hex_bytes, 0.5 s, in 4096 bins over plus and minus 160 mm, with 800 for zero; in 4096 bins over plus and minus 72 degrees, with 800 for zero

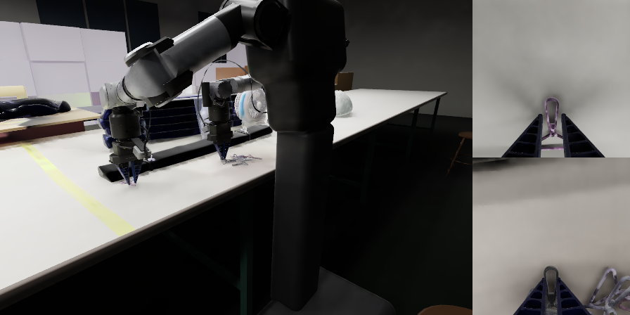R -61 359 1097, 0 100 0, 74 0 67, 11. L -357 358 838, 3 100 -6, -68 -3 -73, 21. Camera 372, 0 31 95, 100 1 0

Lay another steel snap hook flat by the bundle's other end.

80B8375FC8097F3801FFF8217D461B8167AE802C9D
